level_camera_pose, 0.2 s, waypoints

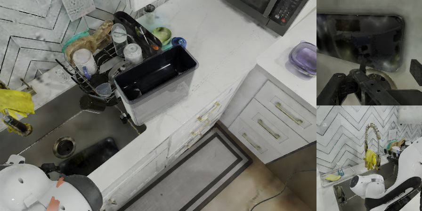R -482 1019 168, 41 87 27, -75 49 -44, 69. Camera 1118, 0 89 45, 100 0 0
R380755292541587527425549456069

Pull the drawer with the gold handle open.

R386734291541588524424547454038
